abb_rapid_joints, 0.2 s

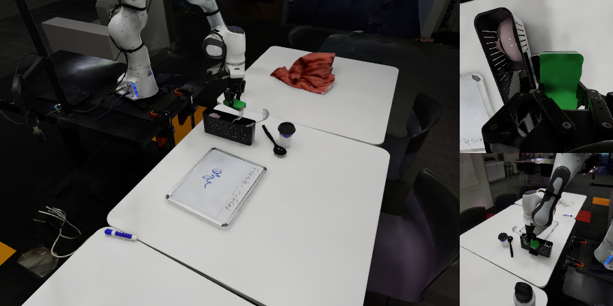R joints 16 19 -6 -142 3 161 21, 466 79 148, 0 -1 -100, 26 97 -1, 49. Camera 943 -1058 929, -30 68 -67, 92 40 0
MoveAbsJ [16.5,19.0,-6.3,-142.1,2.9,160.8,21.1], vmax, fine, tool0;
g_MoveTo 48.7;

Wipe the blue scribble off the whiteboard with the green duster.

MoveAbsJ [14.6,12.2,-8.6,-147.8,3.7,160.0,21.8], vmax, fine, tool0;
g_MoveTo 8.9;
